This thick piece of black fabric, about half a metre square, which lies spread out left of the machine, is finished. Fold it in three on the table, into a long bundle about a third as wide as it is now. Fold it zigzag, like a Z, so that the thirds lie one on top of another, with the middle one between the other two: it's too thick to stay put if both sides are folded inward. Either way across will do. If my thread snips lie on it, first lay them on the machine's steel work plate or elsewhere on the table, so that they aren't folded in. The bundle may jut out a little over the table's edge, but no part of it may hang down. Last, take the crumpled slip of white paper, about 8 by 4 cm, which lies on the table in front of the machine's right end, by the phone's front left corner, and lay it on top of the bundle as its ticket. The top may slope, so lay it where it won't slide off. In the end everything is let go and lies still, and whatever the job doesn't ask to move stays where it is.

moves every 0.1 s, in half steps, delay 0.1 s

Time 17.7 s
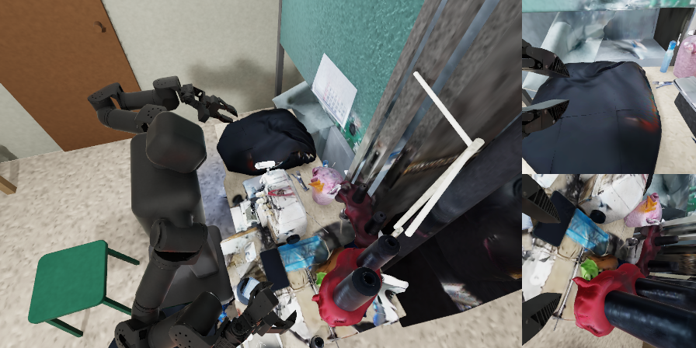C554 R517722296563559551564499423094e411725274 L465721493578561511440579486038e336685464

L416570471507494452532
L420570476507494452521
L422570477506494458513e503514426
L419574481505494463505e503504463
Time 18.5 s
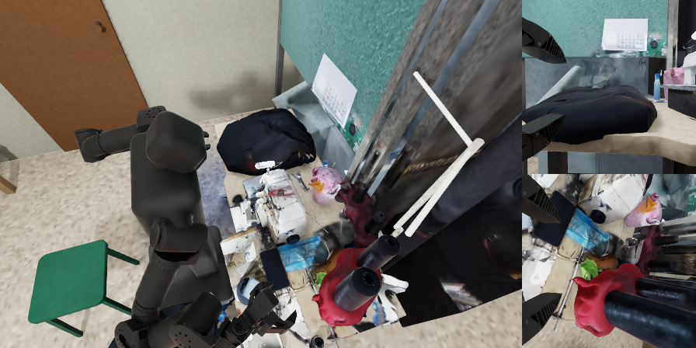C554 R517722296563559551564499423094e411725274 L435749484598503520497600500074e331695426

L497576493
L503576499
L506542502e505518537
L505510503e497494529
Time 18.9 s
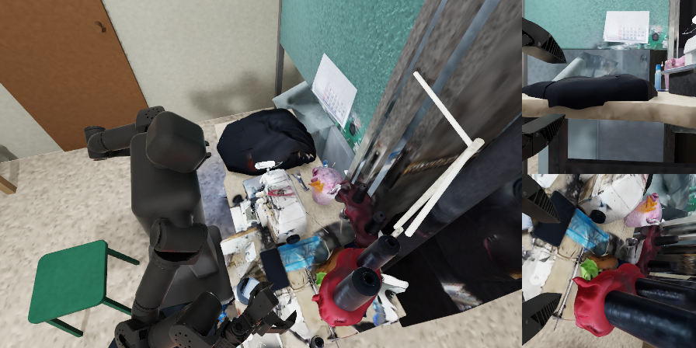C554 R517722296563559551564499423094e411725274 L434763483598502520498600499074e332700433

hold
hold
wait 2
L519498508500502500500
L539500514
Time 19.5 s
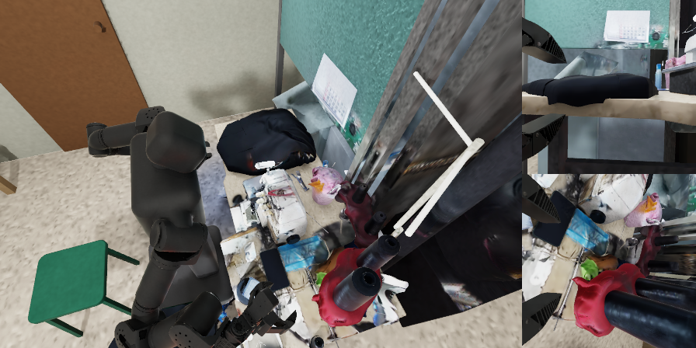C554 R517722296563559551564499423094e411725274 L435764483598502520498600498074e332700437

L548496517502502501508
L548496517502500501508e506504549
L536492514502500501506e503494547
L526494500
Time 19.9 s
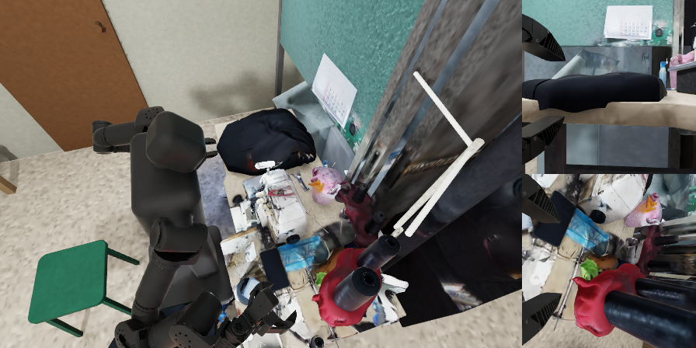C554 R517722296563559551564499423094e411725274 L443764487598503520497600500079e333702443

L515484503498500503500
L512472503498500506500
L505468503499500509500e490458515
L503466502497500508500e491452518
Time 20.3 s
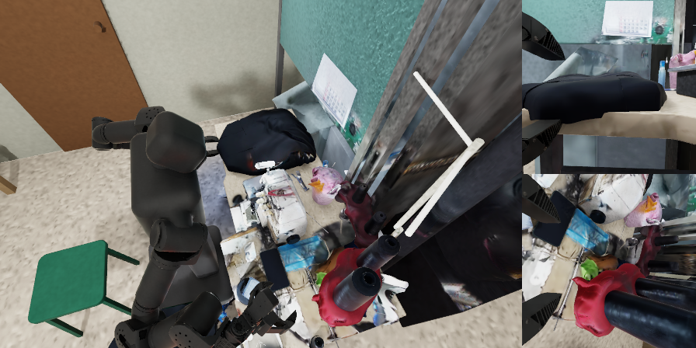C554 R517722296563559551564499423094e411725274 L447760488598507519493600498081e332699446

L503468502499502509500
L506464502499502509500
L504476501
L502486501
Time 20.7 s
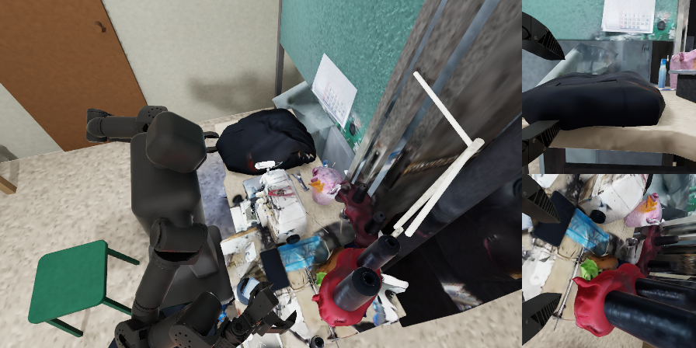C554 R517722296563559551564499423094e411725274 L447755488597514518486599496082e331691448

L502494501
L502496501
L502496501
L502496501
L502496501
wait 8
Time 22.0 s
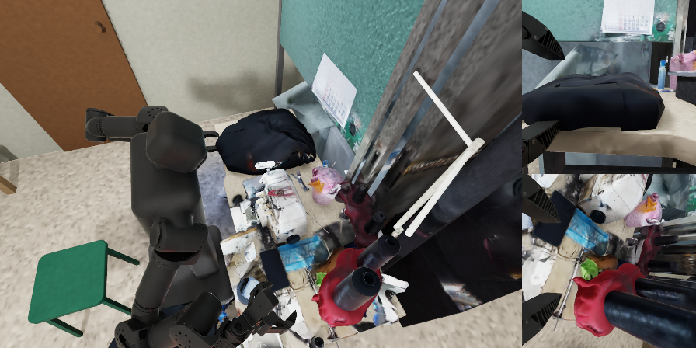C554 R517722296563559551564499423094e411725274 L448754488597514518487599496082e331690448

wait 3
L517500504498500503500
L532500506497500508500
L541498508500500507500
L542498506498500506500
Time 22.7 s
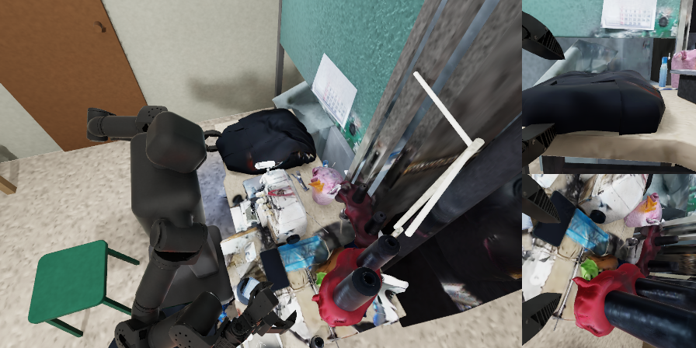C554 R517722296563559551564499423094e411725274 L452754489597518518483598495083e331691450

L540498505498500506500
L540500500497502508500
L540500500497502508500e512508537
L541498503497502508500e512508539
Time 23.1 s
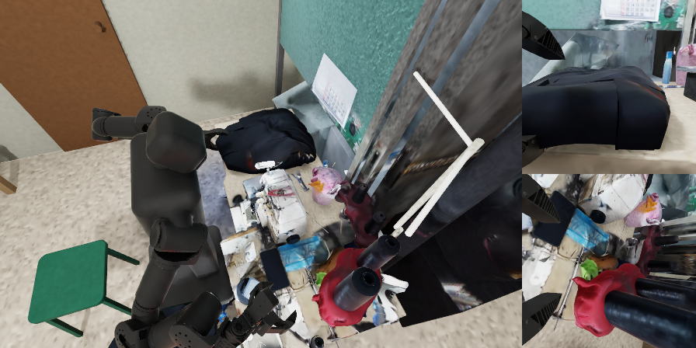C554 R517722296563559551564499423094e411725274 L460754491596523519478597493083e333695454

L524502497497502505460
L508498496500500500460
L503500495500500500460
L503500495500502500460
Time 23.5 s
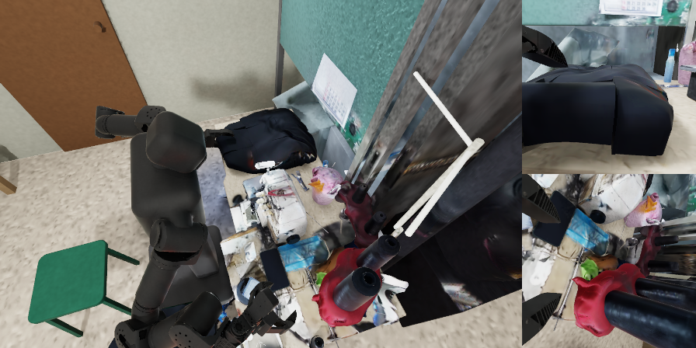C554 R517722296563559551564499423094e411725274 L463754491595526518475597492064e334696458

L502500497500502500460
L502498497501502498461
L501498498500500500466
L501498498500500500466
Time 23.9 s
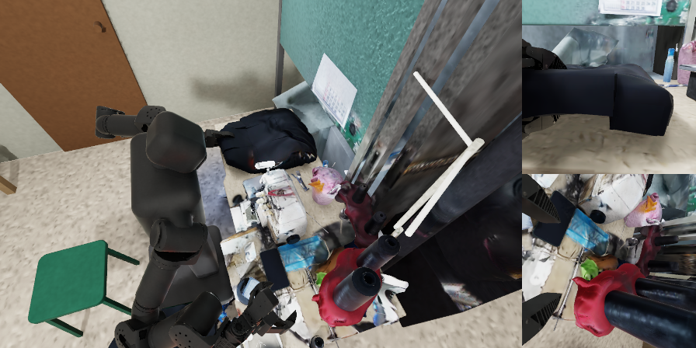C554 R517722296563559551564499423094e411725274 L464754491595526518475597492034e334696458

L501500498500500500466
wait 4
L506484499496500514490
L511468502492500531490
L514456504491502535490
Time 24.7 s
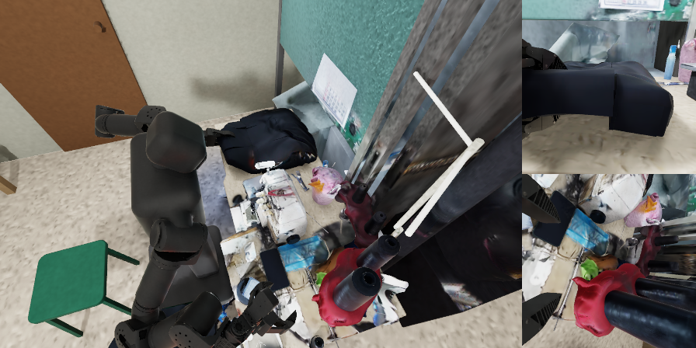C554 R517722296563559551564499423094e411725274 L464753491592534518468594489034e334694459

L517454504492502533490
L518450505494502532490
L520446506494502532490
L524444506495502530490e533490567
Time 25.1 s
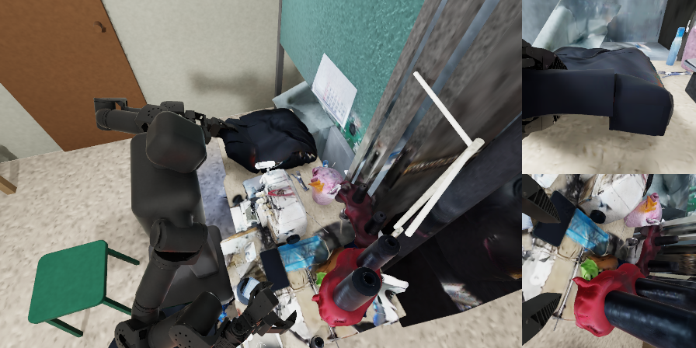C554 R517722296563559551564499423094e411725274 L467746492582556514447583482034e335689464

L526442508494502527490e542492575
L528440509495502526490
L529440510496502524490
L521460509500502512490
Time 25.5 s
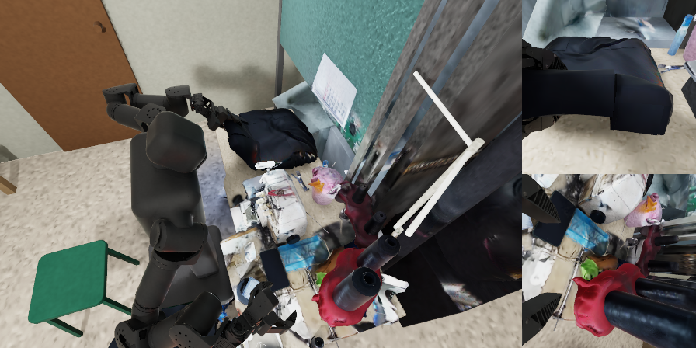C554 R517722296563559551564499423094e411725274 L471735492565576508427564477034e344688480

L511480509
L502494511
L501496510
L501496510
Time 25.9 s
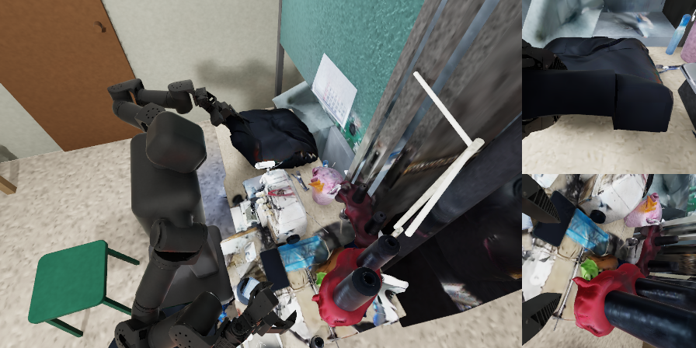C554 R517722296563559551564499423094e411725274 L473732492562578507425562478034e348688485

L501496510
L502498508
L501498506
hold
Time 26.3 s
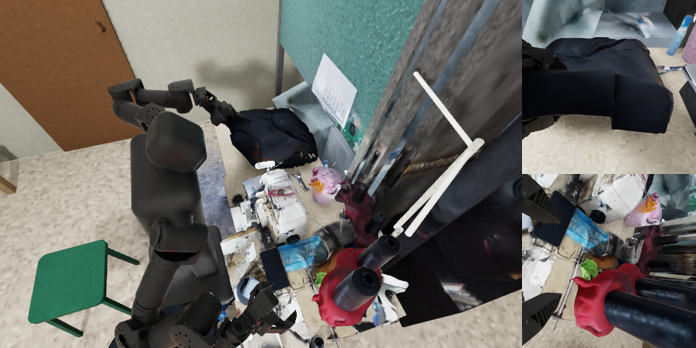C554 R517722296563559551564499423094e411725274 L473732493562578508425562478034e349688485

hold
hold
hold
L508478503498498506490
L514454504496498514490
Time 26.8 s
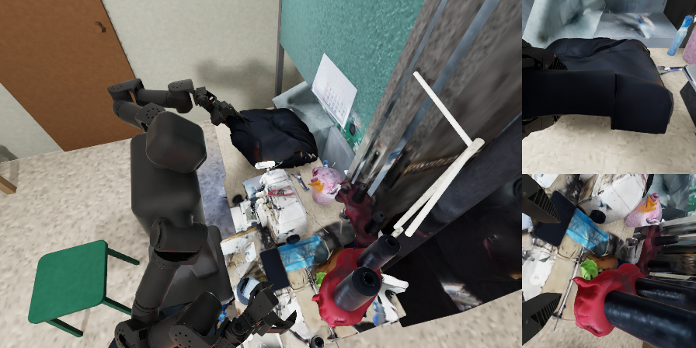C554 R517722296563559551564499423094e411725274 L473731493562578508425562477034e350687487

L522438503495502518490
L525436502495502518490
L534428506494502520490
L541424508493502522490
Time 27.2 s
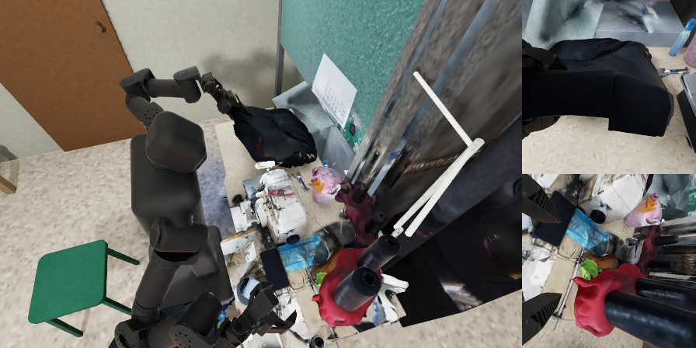C554 R517722296563559551564499423094e411725274 L477721495552585506418552474034e361685497

L554424512495502516490
L558432514497502512490
L566444517495500511490
L573450519496500509490
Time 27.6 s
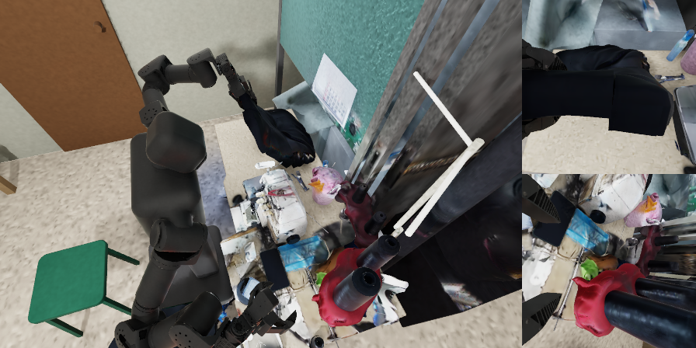C554 R517722296563559551564499423094e411725274 L489705498540592502412539473034e385677508

L577464522
L579474521
L579486521498500499490
L582498521
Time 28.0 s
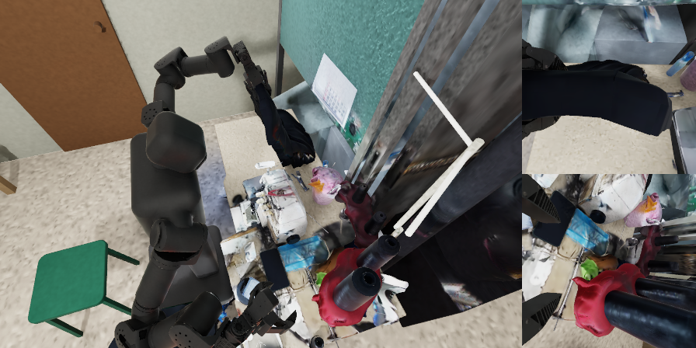C554 R517722296563559551564499423094e411725274 L506697503538592502411537472034e403672511

L581514522502502497490e567508496
L581526522502502494490e560518496
L572548518504500483490
L566562517508500474490
